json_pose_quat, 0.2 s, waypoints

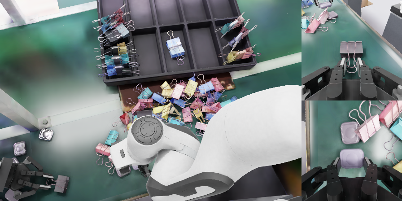R 308 86 41, -1 10 -99, 100 9 0, 45. L 328 396 29, -31 -72 -62, -90 43 -4, 22. Camera 158 89 936, 36 -10 -93, -27 -96 0
{"right": {"position": [0.308, 0.086, 0.041], "rotation": [0.039, -0.672, -0.739, -0.033], "gripper": 0.045}, "left": {"position": [0.328, 0.396, 0.029], "rotation": [0.357, 0.473, -0.766, 0.247], "gripper": 0.022}}

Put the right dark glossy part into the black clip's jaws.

{"right": {"position": [0.306, 0.076, 0.083], "rotation": [0.035, -0.670, -0.741, -0.031], "gripper": 0.005}, "left": {"position": [0.332, 0.405, 0.001], "rotation": [0.341, 0.485, -0.772, 0.228], "gripper": 0.000}}
